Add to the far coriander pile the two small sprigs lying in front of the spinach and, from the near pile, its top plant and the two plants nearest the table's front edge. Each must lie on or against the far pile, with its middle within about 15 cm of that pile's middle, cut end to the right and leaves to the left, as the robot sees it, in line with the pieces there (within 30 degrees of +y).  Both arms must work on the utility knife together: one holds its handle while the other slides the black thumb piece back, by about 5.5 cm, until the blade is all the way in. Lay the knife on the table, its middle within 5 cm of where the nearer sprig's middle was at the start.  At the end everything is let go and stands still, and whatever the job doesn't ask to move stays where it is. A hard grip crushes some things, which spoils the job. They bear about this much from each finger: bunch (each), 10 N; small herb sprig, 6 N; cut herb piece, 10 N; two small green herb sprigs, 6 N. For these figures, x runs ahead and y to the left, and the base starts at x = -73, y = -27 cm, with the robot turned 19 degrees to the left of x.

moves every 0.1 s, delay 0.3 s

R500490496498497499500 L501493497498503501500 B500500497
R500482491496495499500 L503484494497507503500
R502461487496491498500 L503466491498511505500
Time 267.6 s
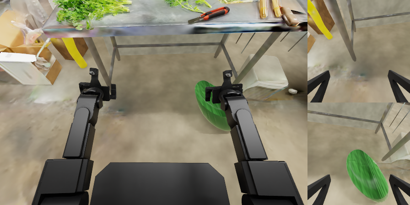C560 R575632347509555583598482501099e582607230 L439630349492552585599511502099e433608230

R502452481494489497500 L503458486496515506500
R503444479494488495500 L506453485496517507500
R501443479494487496500 L506451485497517508500
R503441482495487496500 L508449486497517507500
R504438485496487495500 L507447488497517507500
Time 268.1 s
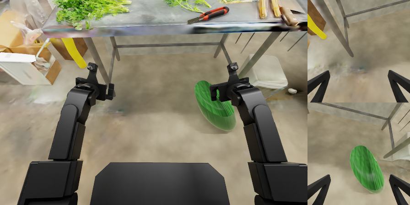C560 R574620341499566575597482517099e590604230 L441622343503562578598515484099e425605230

R503436486496487495500 L507444491498517507500
R503439484496487496500 L507445490498517508500
R503440484496488496500e553454523 L507448488498517508500
R504442483495488495500e576422524 L507450488498517508500
R505444481494485490500 L507450487498517508500e456456529
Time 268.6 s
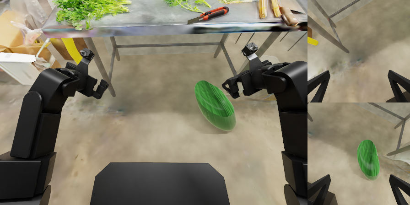C560 R573596329486579560588483544099e607593235 L444603334518574565587519454099e410597235

R504446480493486491500 L507451487497517508500e453448531
R499448480493486494500e541407515 L502453485496518512500
R501450479493486493500 L507454486496517508500
R505448481493487493500 L504456484496518510500
R501450481493487495500 L503457483496517510500e467415521
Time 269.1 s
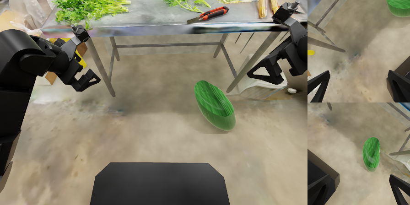C560 R573569319477588542575489565099e635557246 L448581327528583549568520429099e392578248

R504449483493488495500 L504457484496516509500e477418519
R506451484492489495500 L503459482496517510500
R507456488493492495500e495428489 L503460483495517509500
R507460488493493496500e492434486 L504460484494516508500e497425510
R507475494496497498500e494458488 L499462489496513509500
